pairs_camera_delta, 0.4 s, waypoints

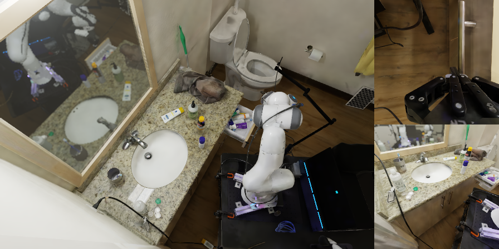R 545 18 1746, -32 53 79, -83 -55 4, 0. Camera 1484, -1 -46 -89

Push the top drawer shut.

position x=-67 y=-38 z=+36 rotation rx=+7.4 ry=-11.4 rz=+5.0
